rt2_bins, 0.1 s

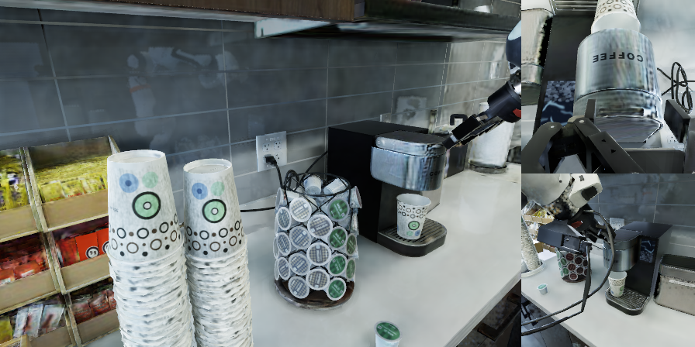R 504 -288 332, 69 -1 -73, 2 100 1, 68. Camera 147 495 514, 80 -51 -32, -54 -84 -4

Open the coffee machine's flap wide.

0 130 128 126 128 128 128 58
